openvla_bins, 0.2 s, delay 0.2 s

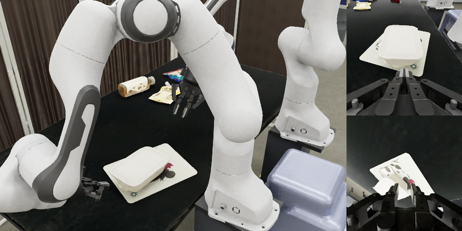R 26 -16 1247, -39 92 -3, 91 39 15, 23. L -204 205 1002, 56 12 82, 77 30 -56, 1. Camera 781, 0 -85 -53

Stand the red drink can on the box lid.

141 113 147 128 169 121 137 128 128 128 128 128 128 1
